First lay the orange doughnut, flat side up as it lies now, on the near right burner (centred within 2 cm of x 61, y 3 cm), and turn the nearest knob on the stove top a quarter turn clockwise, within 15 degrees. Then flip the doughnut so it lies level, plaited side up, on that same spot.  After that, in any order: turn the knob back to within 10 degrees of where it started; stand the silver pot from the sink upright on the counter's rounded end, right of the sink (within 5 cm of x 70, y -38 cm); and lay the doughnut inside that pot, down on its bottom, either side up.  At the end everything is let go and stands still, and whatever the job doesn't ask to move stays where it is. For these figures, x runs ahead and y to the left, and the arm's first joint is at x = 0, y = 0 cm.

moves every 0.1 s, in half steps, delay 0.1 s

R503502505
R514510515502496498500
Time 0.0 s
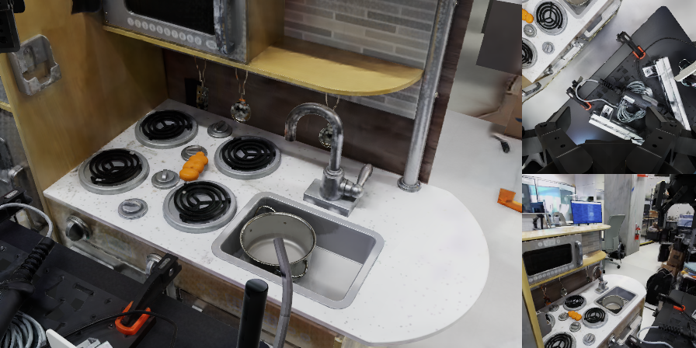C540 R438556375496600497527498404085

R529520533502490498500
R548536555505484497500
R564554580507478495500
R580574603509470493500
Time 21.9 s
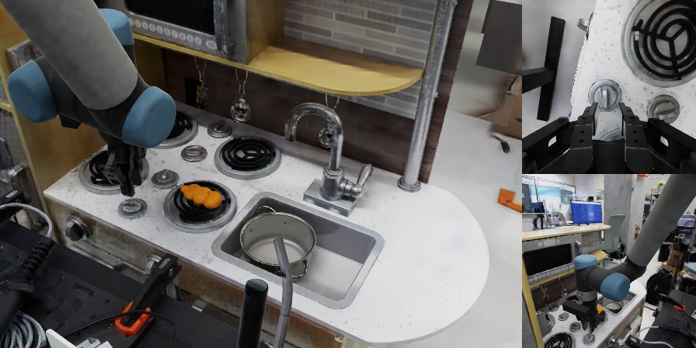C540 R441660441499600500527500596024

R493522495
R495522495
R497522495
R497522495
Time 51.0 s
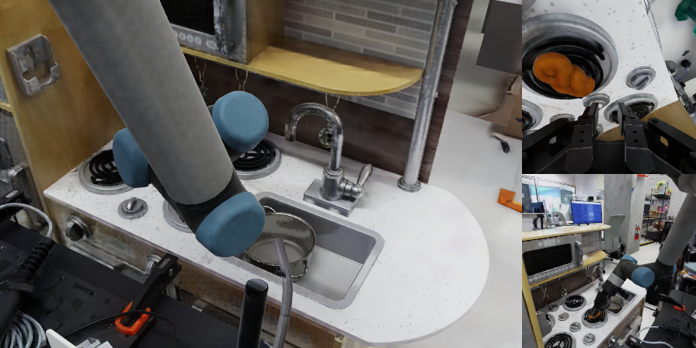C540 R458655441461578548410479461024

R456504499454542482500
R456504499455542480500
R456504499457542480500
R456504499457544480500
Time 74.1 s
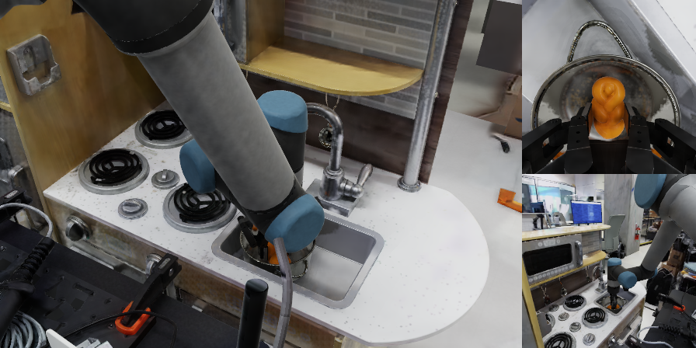C540 R504683423500600500404500472035

R504502499
R504502499
R504502499
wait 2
R502500498500502498514
R500498498500502500512
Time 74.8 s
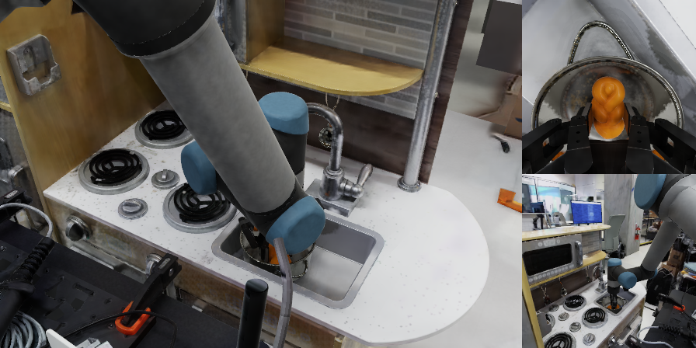C540 R505683423500600500404500473035

R500496500500500500512
R498496498498500500512
R498484500498502500512
R498472500
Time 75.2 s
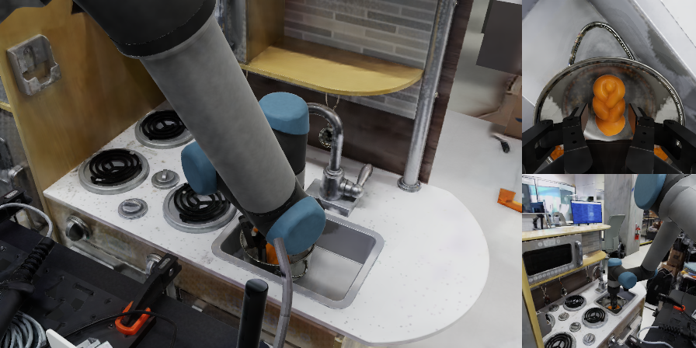C540 R505683423500600500404500473046

R498460500498506500500
R498452500500506500500
R498446500500508500500
R498444500500508498500
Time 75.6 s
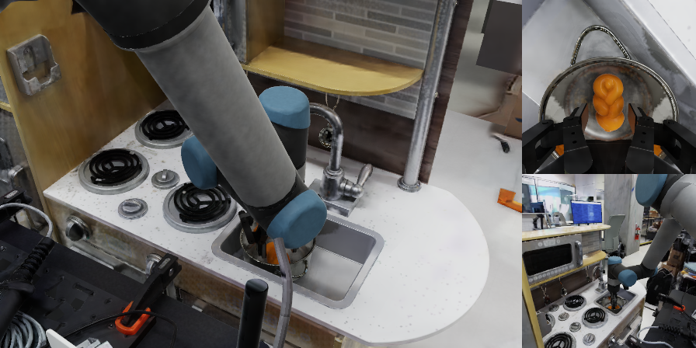C540 R505679423500600500403500476046

R498444500500508498500
R502444498500510498500
R506444499498510500500
R512448498498516500500
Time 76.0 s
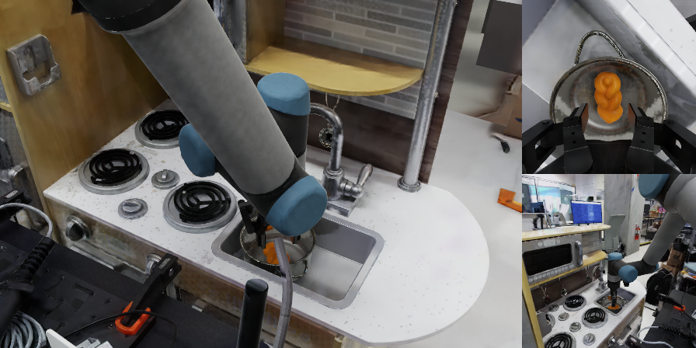C540 R505674423500600500402500480046

R521450495498520500500
R529454495498526500500
R537458494498528498500
R542460493500530498500
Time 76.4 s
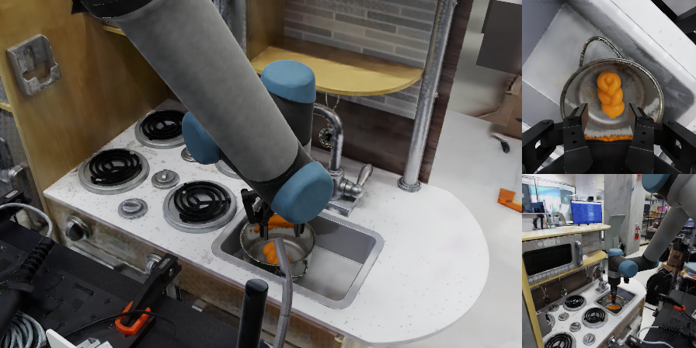C540 R507669423499600500401499488046

R544460493500530498500
R546460494500530498500
R546460494498530498500
R545460496498530498500
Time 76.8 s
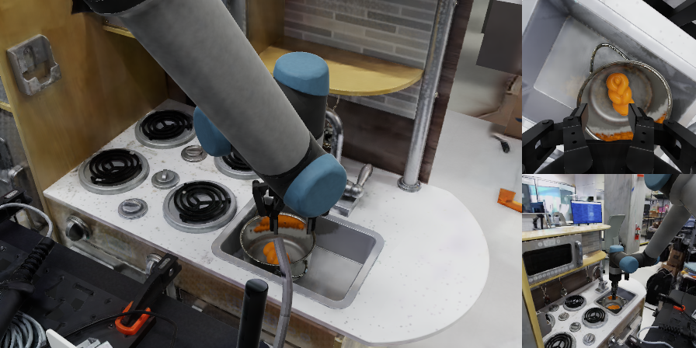C540 R512666422499600500400499501046

R543462495498530498500
R535470496498522498500
R525476496500514498500
R516482499500508498500
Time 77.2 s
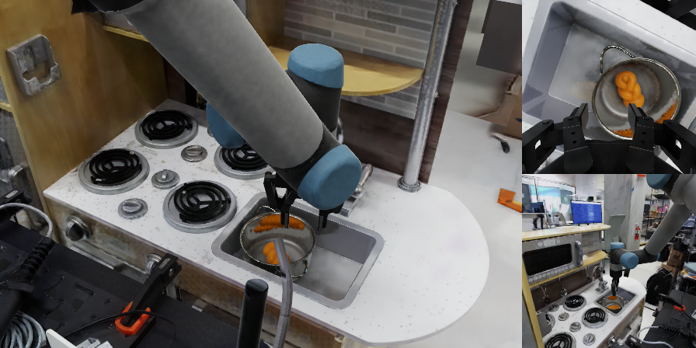C540 R516663421499600500401499512046

R510484500
R508486499
R506488501
R504490501
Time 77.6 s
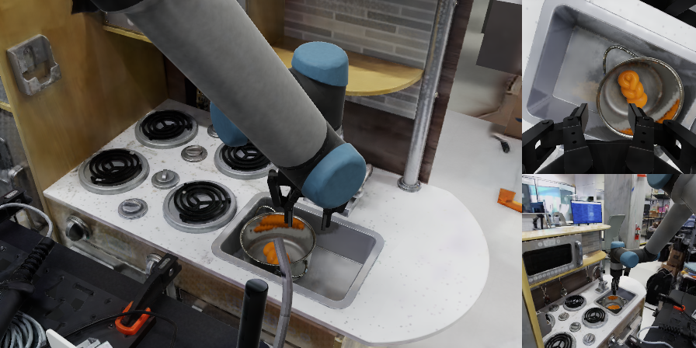C540 R517662421500600500401500514046

R504492501
R502496500
hold
hold
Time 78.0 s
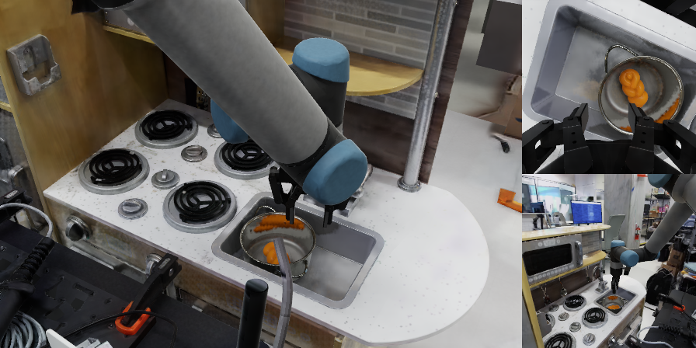C540 R517661421500600500401500514046

hold
hold
R502514498498500500488
R506524499498500500488
R509536497500498500488
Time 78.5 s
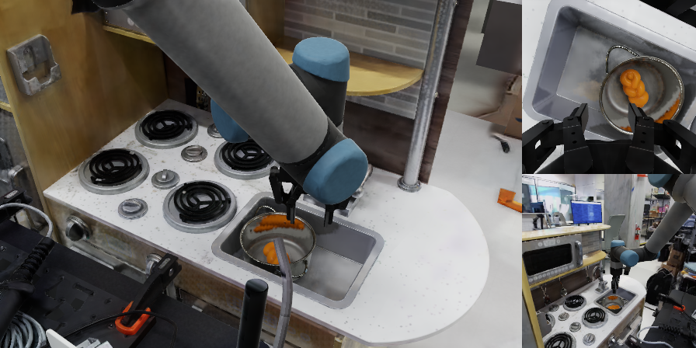C540 R518661421501600500401501514046

R509544497
R509548497500498502495
R509546497
R509544497
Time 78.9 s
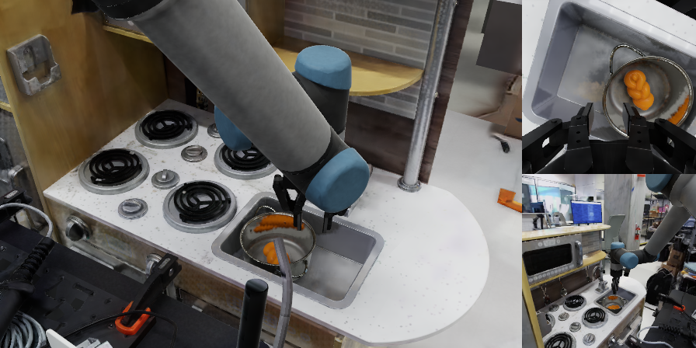C540 R519665421501600500401501513034

R507536497
R502534498
R500534498
R498534498
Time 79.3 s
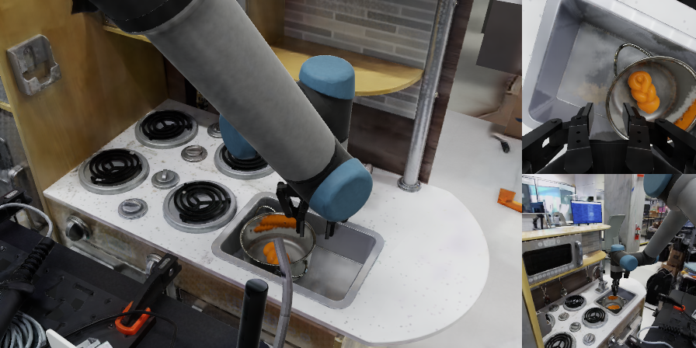C540 R520668421501600500401501513034

R498534498
R496532497
R496530497
R496528497
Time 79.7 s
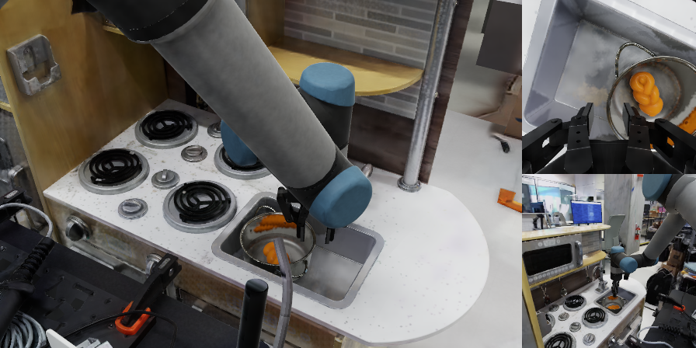C540 R521671421501600500401501513034

R496526497
R496526497
R496524497
R496522499
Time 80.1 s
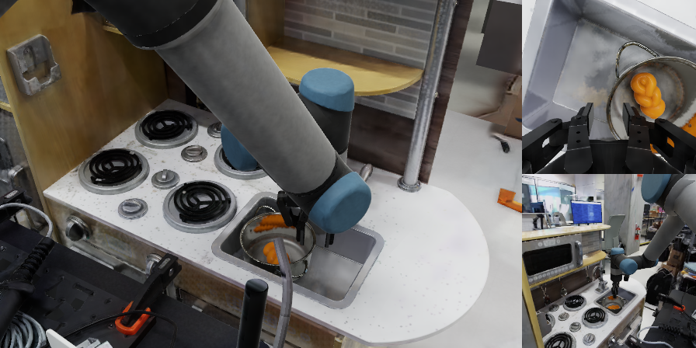C540 R521673421501600500401501513034

R496522499
R496520499
R496520499
R496520497
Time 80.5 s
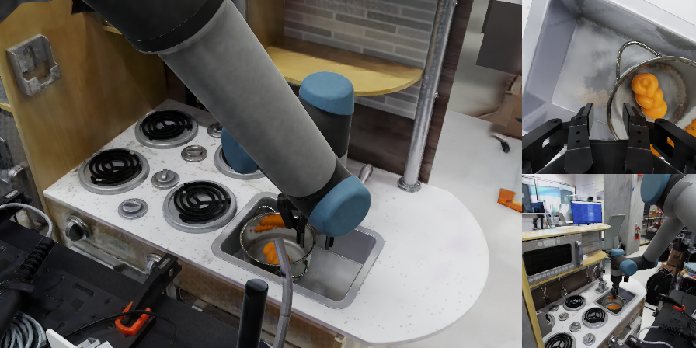C540 R521674421501600500401501513034

R496520497
R496518497
R496518497
R496518499
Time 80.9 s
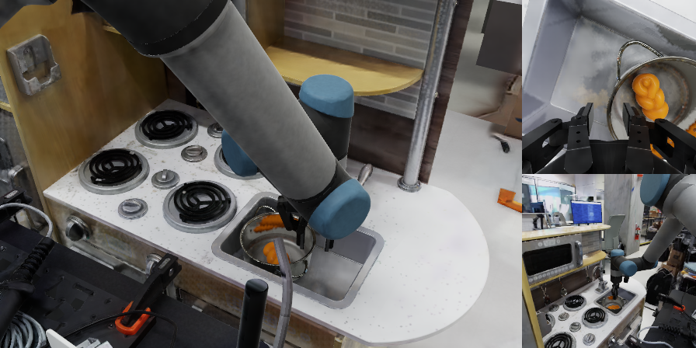C540 R521675421501600500401501513034

R496518499
R496520499
R496518499
R496516499
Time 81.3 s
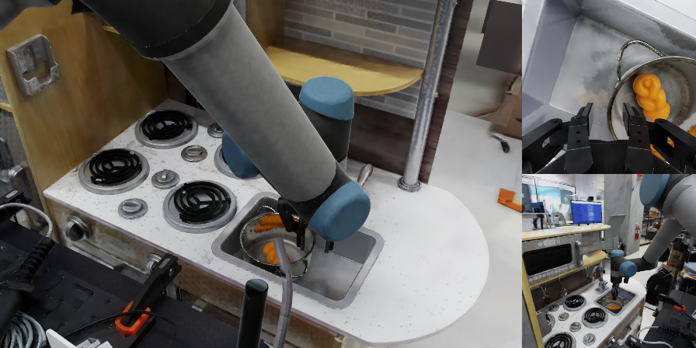C540 R521676421501600500401501513034

R496514497
R494512497
R494510497
R496508499
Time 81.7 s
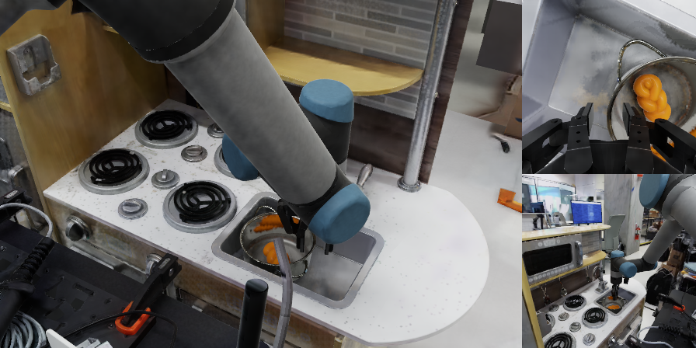C540 R521677421500600499401500513034

R496506499
hold
hold
hold
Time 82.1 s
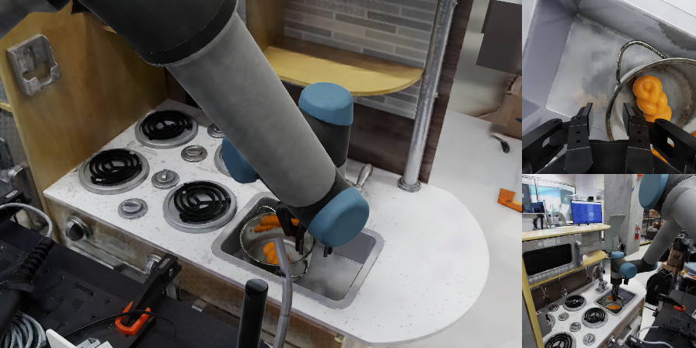C540 R520678421500600499401500513034

hold
R500498502500500500466
R500498500500500500466
R500498500500500500466
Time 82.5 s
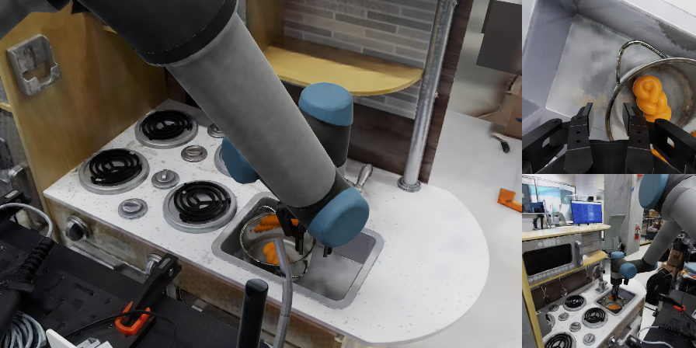C540 R520678421500600499401500513034

hold
R500498500500500500475
R500498500500500500489
R500498500500500500491
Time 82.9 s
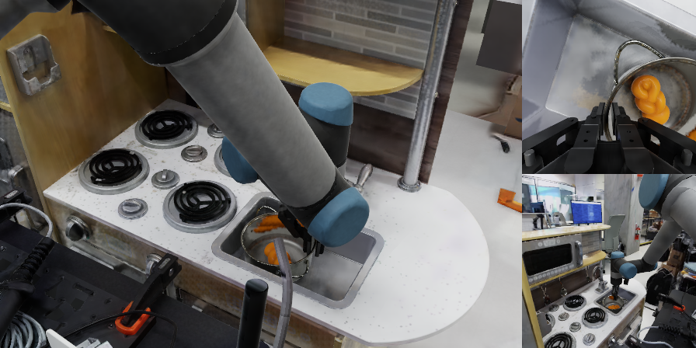C540 R520678421500600499401500513009

R500498500500500500491
R500498500500500500491
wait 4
R500486500
R500474500
R500462500
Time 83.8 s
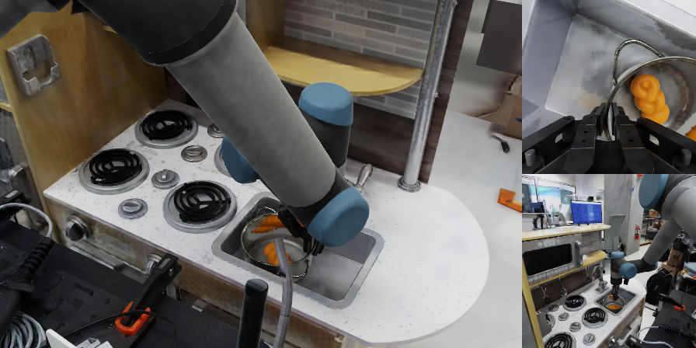C540 R520678421500600499401500513007

R502454500
R502450500
R502448500
R502446500
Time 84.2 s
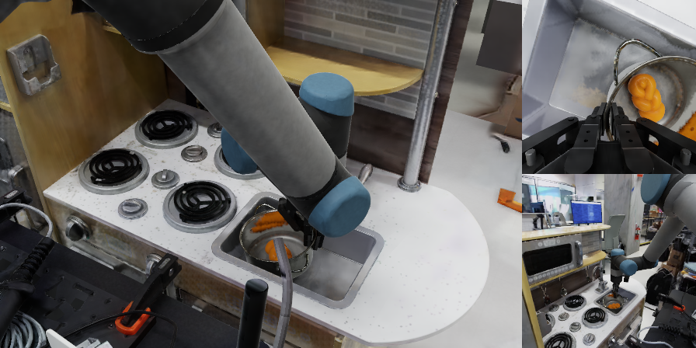C540 R520673421500600499401500513006

R504446501
R504446501
R504446501
R504446501
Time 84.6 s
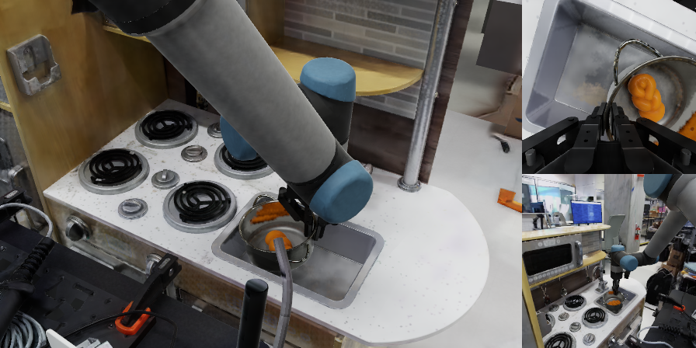C540 R520667421500600499401500513006

R504446501
R504446501
R504446501
R504446501
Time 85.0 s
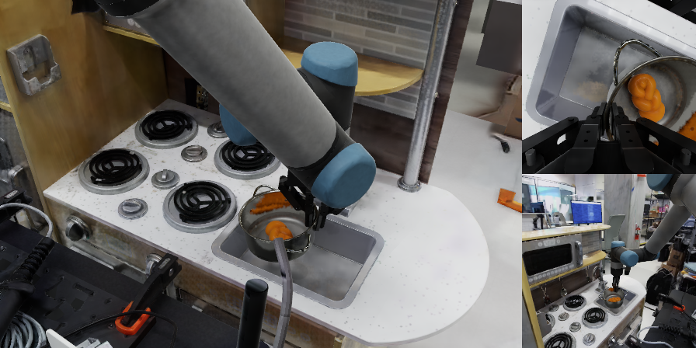C540 R520661421500600499401500513006

R504446501
R504454501
R502460500
R502472500
